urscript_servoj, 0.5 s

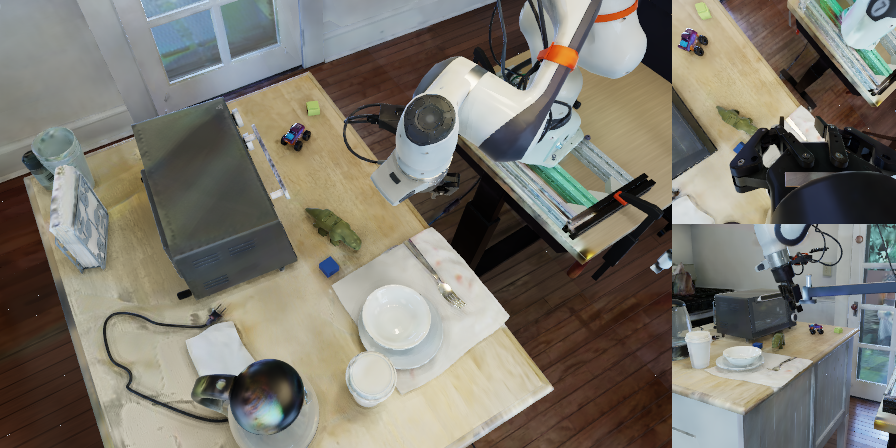R joints 13 2 0 -127 -9 111 -30, 437 65 192, -28 -21 -94, -74 66 7, 58. Camera 898 475 1015, -29 -45 -85, -84 54 1
servoj([0.2260, 0.0371, 0.0011, -2.2244, -0.1650, 1.9349, -0.5278])
rq_move(87)

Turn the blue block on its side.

servoj([0.2588, 0.2681, 0.0172, -2.0405, -0.3536, 1.9547, -0.6369])
rq_move(88)
